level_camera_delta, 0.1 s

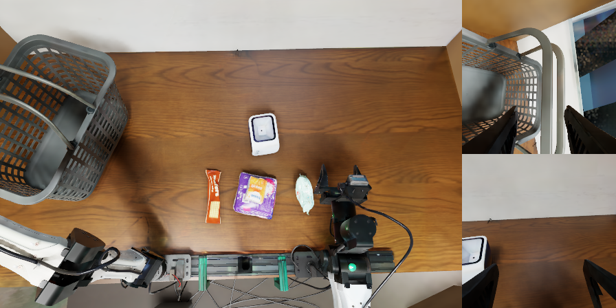R 286 760 210, 4 9 99, 100 -2 -4, 81. L -529 471 235, -34 48 81, 16 -82 55, 44. Camera 944, 0 95 32, 100 0 0

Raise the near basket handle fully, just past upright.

done
